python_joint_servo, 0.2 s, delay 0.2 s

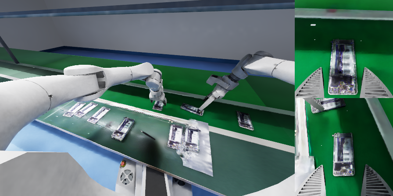R joints -16 -59 -72 -69 21 -35 68, 366 -352 80, 20 32 -92, 85 -53 0, 100. L joints 11 12 86 -59 -112 42 43, 432 -44 34, 48 -14 -87, -30 -96 0, 99. Base. Camera -235 26 572, 81 2 -59, 2 -100 -1
right.servo_j([-0.274, -1.028, -1.248, -1.200, 0.367, -0.610, 1.178])
right.gripper.move(0.100)
left.servo_j([0.195, 0.203, 1.508, -1.037, -1.962, 0.728, 0.757])
left.gripper.move(0.099)
base.move(0.000, 0.000, 0.000)

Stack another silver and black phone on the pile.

right.gripper.move(0.101)
left.servo_j([0.212, 0.185, 1.524, -1.001, -1.935, 0.710, 0.722])
left.gripper.move(0.100)
